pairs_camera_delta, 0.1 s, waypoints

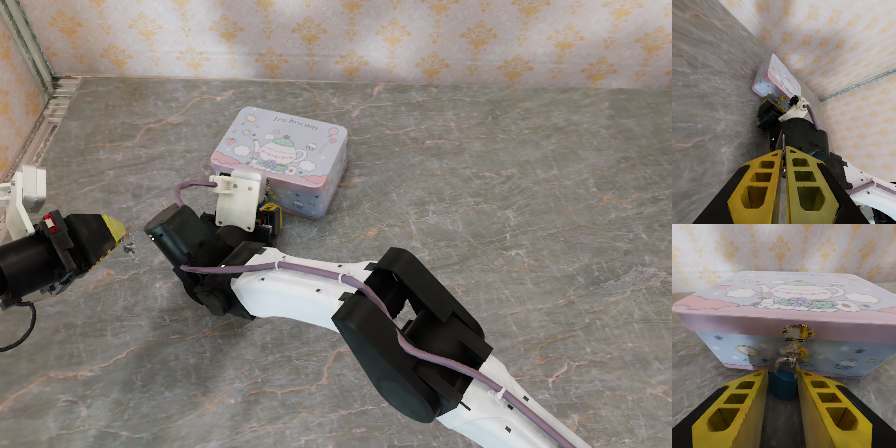R -114 -22 885, 23 -53 82, 97 17 -17, 26. L -256 9 697, 64 -34 70, 60 -36 -72, 1. Camera 697, -2 -62 -78

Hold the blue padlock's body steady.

R: position x=+2 y=-1 z=+0 rotation rx=-0.3 ry=+0.4 rz=-0.4 grip=-26 | L: position x=+0 y=+0 z=-1 rotation rx=-0.3 ry=+0.0 rz=+0.2 grip=-1
